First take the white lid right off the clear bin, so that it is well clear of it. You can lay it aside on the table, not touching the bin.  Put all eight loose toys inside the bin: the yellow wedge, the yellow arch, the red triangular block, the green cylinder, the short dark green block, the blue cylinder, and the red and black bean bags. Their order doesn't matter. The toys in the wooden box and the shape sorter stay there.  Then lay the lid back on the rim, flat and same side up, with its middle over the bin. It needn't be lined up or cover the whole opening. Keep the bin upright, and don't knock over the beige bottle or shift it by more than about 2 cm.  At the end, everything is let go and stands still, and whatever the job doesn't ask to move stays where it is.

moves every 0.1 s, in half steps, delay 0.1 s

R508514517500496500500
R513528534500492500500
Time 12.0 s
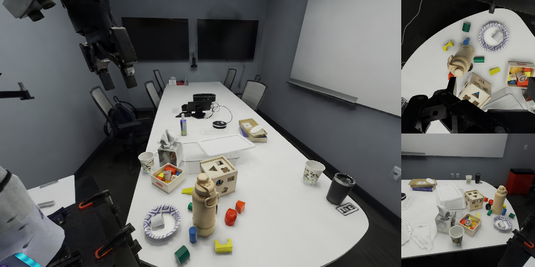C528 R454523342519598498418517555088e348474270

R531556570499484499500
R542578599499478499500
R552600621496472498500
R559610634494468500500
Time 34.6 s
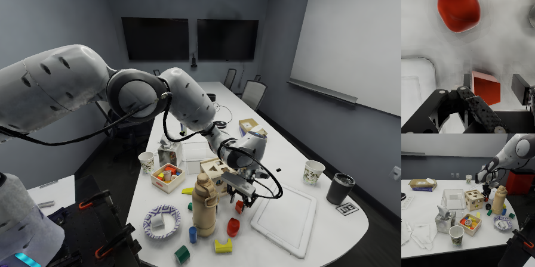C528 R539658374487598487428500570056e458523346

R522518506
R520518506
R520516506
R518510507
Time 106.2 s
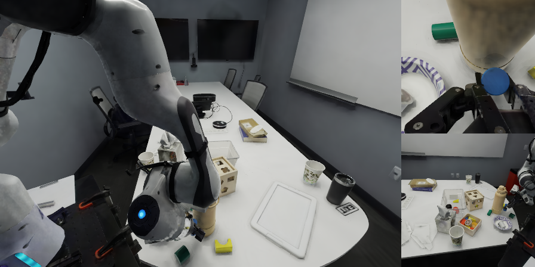C528 R492644342524584548583507445029e446481323

R493450501
R494458503
R494472503
R494484503
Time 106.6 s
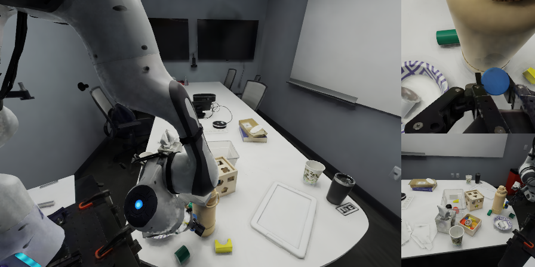C528 R492637342524584548583507445029e441476322

R496494501
hold
hold
hold
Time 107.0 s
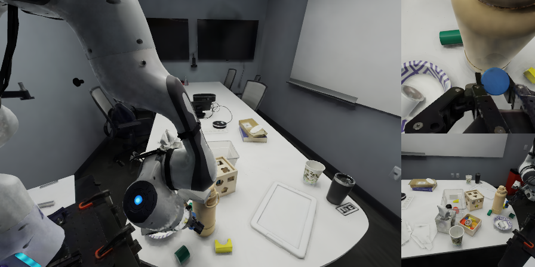C528 R491636342523585547583508445029e440474322

R504500499
R506500497
R506500497
R507500499
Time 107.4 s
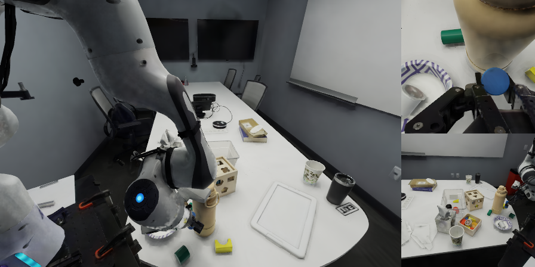C528 R491636342522585547583509445029e440474322

R506500500
R504502502
R503502503
hold
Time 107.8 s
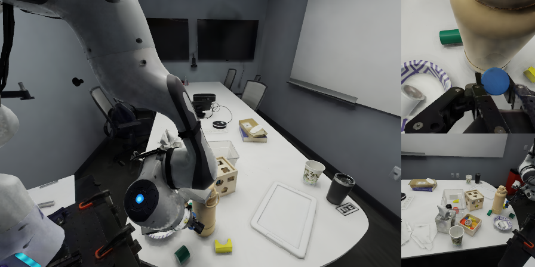C528 R491636342523585547583509445029e440474321

R501486501
R501470501
R500454500
R497442500
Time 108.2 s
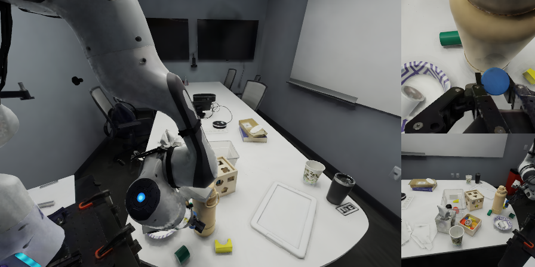C528 R492635342523585547583508445029e439473321

R490436498
R484434498
R482434498
R480434497
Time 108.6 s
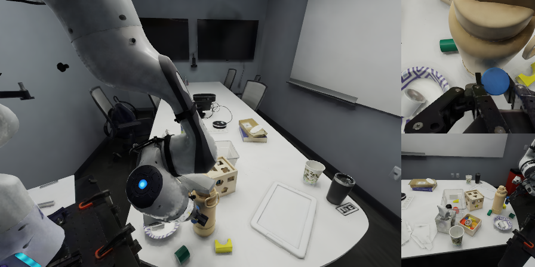C528 R494627343523585547583508445029e433469320

R479434498
R479434498
R480434500
R480436500
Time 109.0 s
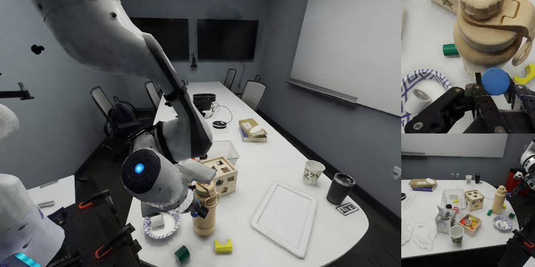C528 R494618342523585547583507445029e425464318

R479434501
R477432499
R477412499
R479390501
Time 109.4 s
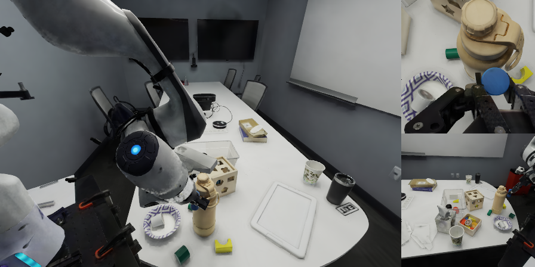C528 R494609342523585547584507446029e416459316

R479366504
R476350507
R474346522504498502490
R471348539506496503490
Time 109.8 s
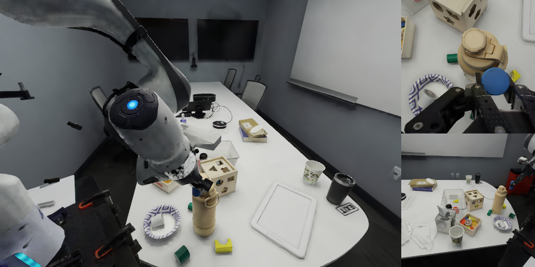C528 R496591342523586545584506445029e400455312

R477384569506490503490
R484420590504488504490
R494482622501482504490
R509528649500478506490
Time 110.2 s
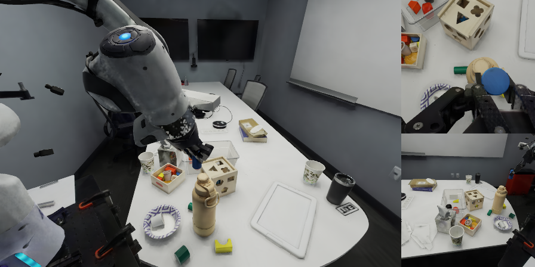C528 R496572351524585546586504449029e385453309

R523570666500474508490
R537598675500476508490
R547616676501476507490
R553624677501476504490
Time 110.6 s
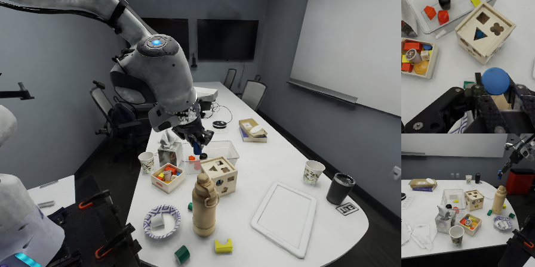C528 R497577373518586547592503460029e395454315

R554626675503474503490
R554626675503474503490
R554624675503474503490
R554624675501474501490
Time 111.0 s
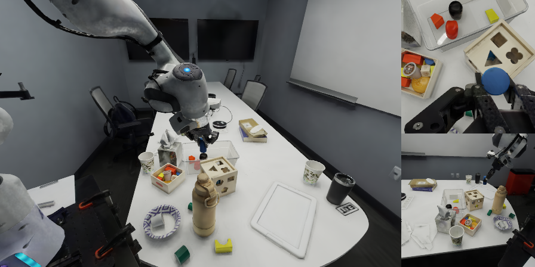C528 R502590397512587548596503472029e416461326

R554624675500472500490
R553626674501472499490
R551630675500474500490
R551632672500476500490
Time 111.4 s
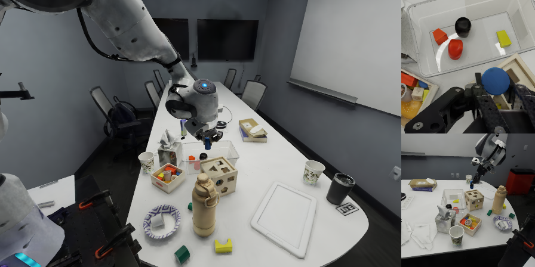C528 R508603421506586550599502486029e432475338

R550634671500476500490
R547636668500476503490
R542640657500476503490
R539642645500478503490
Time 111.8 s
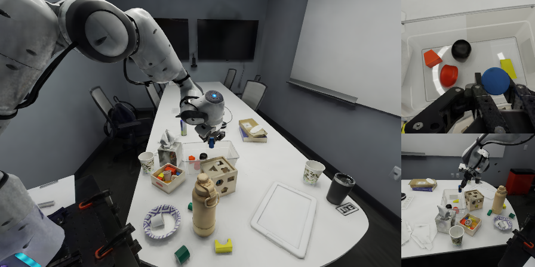C528 R514616445502586551600500497029e442494351

R534648625500480503490
R529650611499482501490
R522652590499484501490
R514652572499486501490
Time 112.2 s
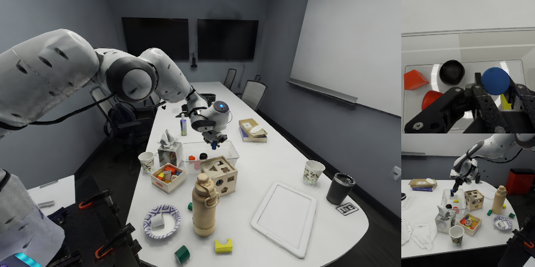C528 R519631462498585553600499505029e446517361

R506642552497488503490
R499628537496492501490
R491606525496492501490
R485586519497494500490
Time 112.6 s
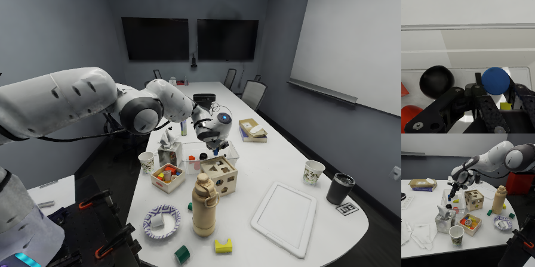C528 R523646469496585553600500508029e446539364

R478564515496494501490
R474548511496494501490
R472538508494492503490
R470534504494492503490
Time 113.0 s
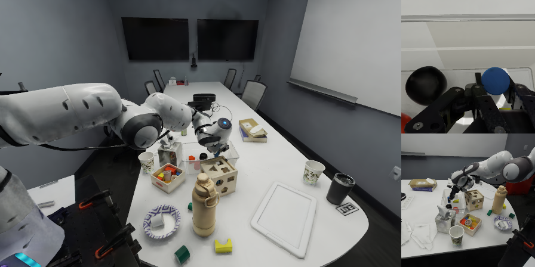C528 R524651470497584554600499508029e445550364

R469536502493492504490
R466538499493492504490
R472536499494494503490
R480526500
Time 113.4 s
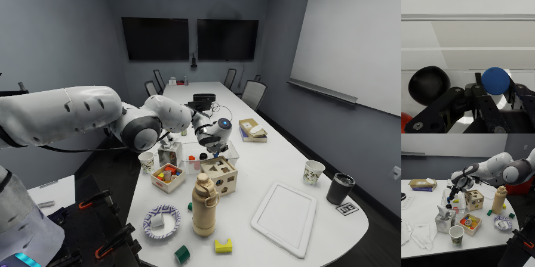C528 R522653471495585552599500510029e444552364

R492512500
hold
R504494499
R503494497
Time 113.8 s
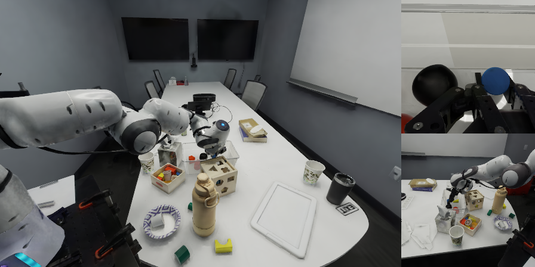C528 R520656471494586551599500511029e442555365

hold
hold
R499498499501500501514
R499498499501500501514
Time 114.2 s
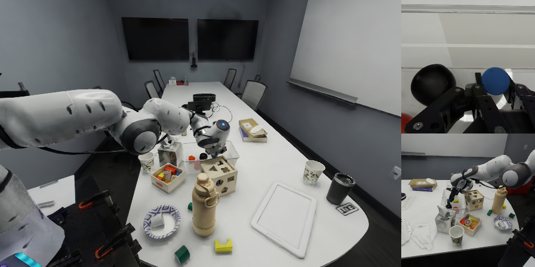C528 R521656471494586551599500511029e443555365

R497498500501500501514
R496498501501500501508
R496498501
R496498501
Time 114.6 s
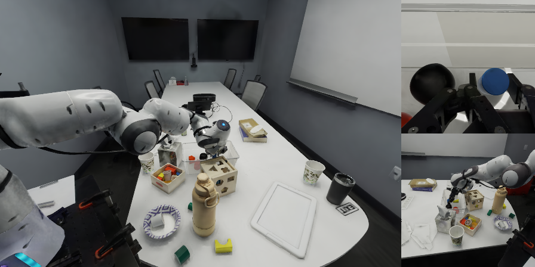C528 R521656471494586551599500511043e443555365

R496498501
hold
hold
hold
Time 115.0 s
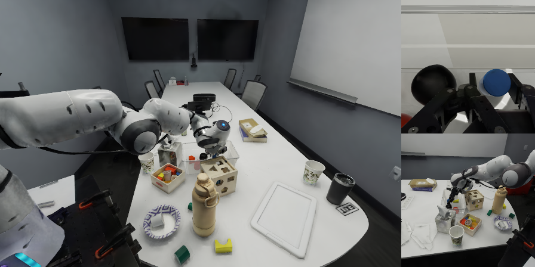C528 R520656471494585552599500511043e443555365

hold
hold
hold
hold
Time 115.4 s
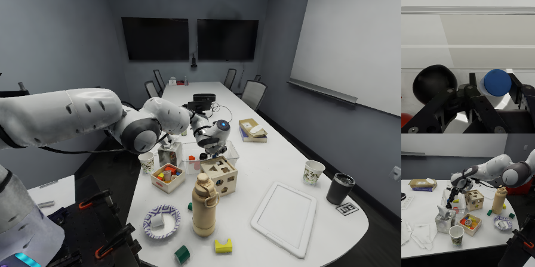C528 R520656471494585552599501511043e443554365

hold
hold
hold
R503478500499500499500
R503456500
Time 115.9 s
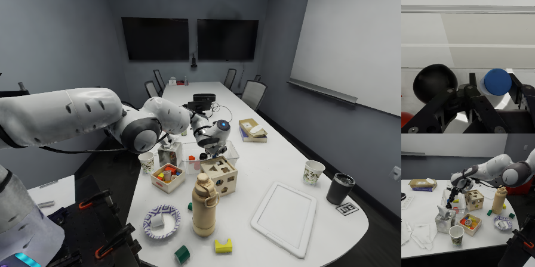C528 R520655471494585552599501511043e443552365

R500412500492494494500
R499376499486490491500
R496354490479484487500
R493346479471480484500
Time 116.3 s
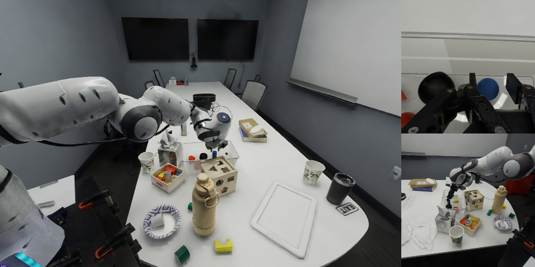C528 R521644473495586551599497514043e444542366

R480368444464474482500
R474390415458474482500
R462426373455472482500
R453452343455470482500
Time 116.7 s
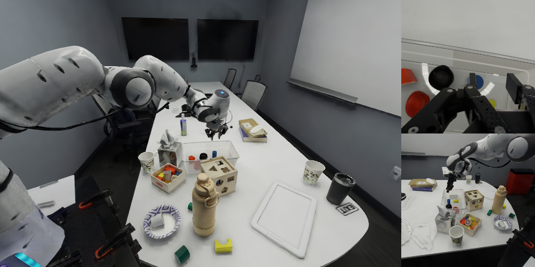C528 R521623470498592540596490527043e441521368

R442478320455468482500
R438492308457468483500
R436500306459468484500
R438502310462468484500
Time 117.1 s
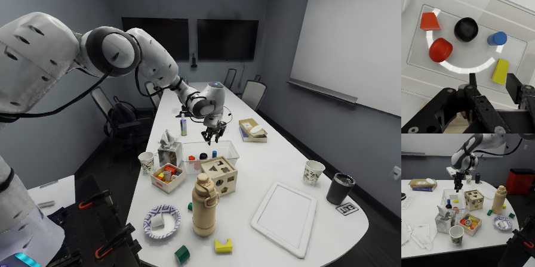C528 R514621447500598520590491543043e435501365

R440500316464468485500
R443498325466468485500
R450496338468470487500
R457494348469470488500
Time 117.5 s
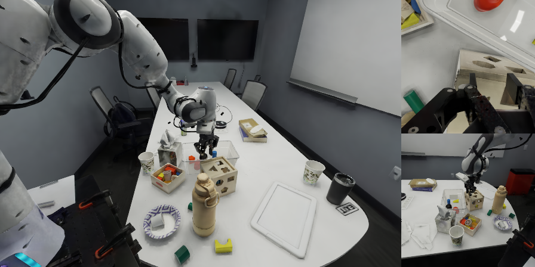C528 R505624419503600503582496558043e428488361

R466492369473472489500
R474492386476474490500
R481496399476476490500
R487500405476474490500
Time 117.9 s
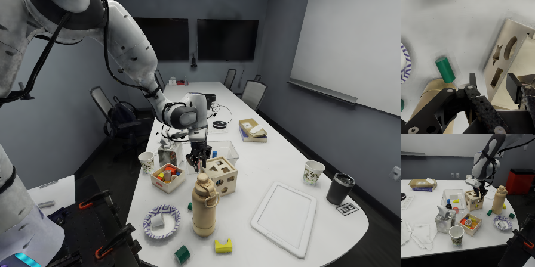C528 R497626397505599489574504568043e423481358

R488518404472470491500e480494505
R491534401469466491500
R500552417468466492500
R510566435468468492500
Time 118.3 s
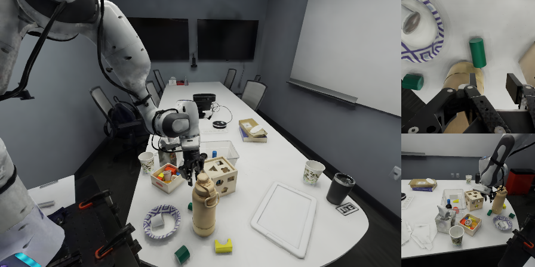C528 R490631379507597475564514576043e420479358

R525572468472472491500
R537574492475474491500
R546562511480480488500
R557546523486484488500
